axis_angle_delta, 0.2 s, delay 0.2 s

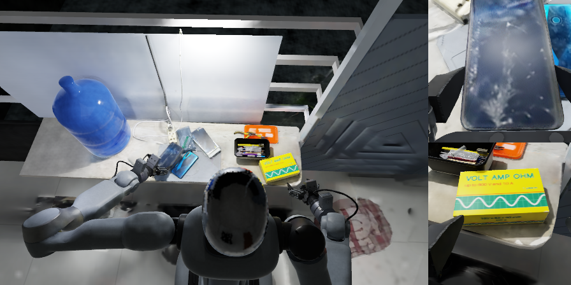R 293 -333 147, 78 22 -59, 25 -97 -3, 98. L 402 332 64, 62 -36 -70, -52 -85 -3, 87. Camera -93 31 1272, 46 3 -89, 4 -100 -1

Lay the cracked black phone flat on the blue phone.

left position: -1.4 -5.2 -1.4; rotation: -0.09 0.05 -0.99 2.0; gripper: 6.9
